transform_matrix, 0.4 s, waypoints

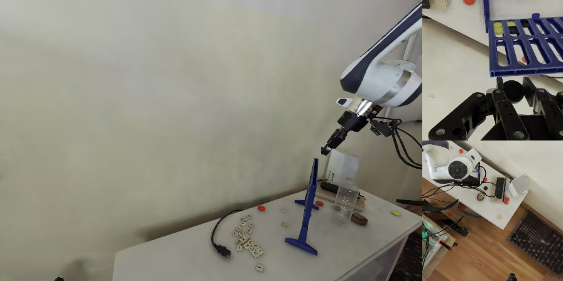R 546 -120 297, 34 25 -91, -56 83 2, 31. Camera 115 542 539, 89 -34 -30, -36 -93 1
matrix: -0.757 -0.560 0.337 0.546 -0.499 0.828 0.254 -0.120 -0.421 0.024 -0.907 0.297; gripper: 0.031

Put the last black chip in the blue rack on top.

matrix: -0.721 -0.615 0.319 0.560 -0.561 0.789 0.252 -0.113 -0.407 0.003 -0.913 0.279; gripper: 0.000
